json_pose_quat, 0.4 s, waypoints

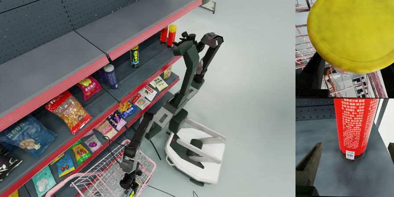R 335 -392 103, 97 -10 -22, -11 -99 -1, 91. L -196 724 -301, -31 37 -88, -95 -15 27, 65. Camera -347 709 985, 40 -41 -82, -72 -70 0
{"right": {"position": [0.335, -0.392, 0.103], "rotation": [0.032, 0.778, -0.044, 0.625], "gripper": 0.091}, "left": {"position": [-0.196, 0.724, -0.301], "rotation": [0.035, -0.715, 0.653, 0.247], "gripper": 0.065}}

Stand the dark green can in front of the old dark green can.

{"right": {"position": [0.301, -0.388, 0.138], "rotation": [0.031, 0.818, -0.044, 0.572], "gripper": 0.092}, "left": {"position": [-0.195, 0.722, -0.303], "rotation": [0.031, -0.716, 0.654, 0.244], "gripper": 0.025}}
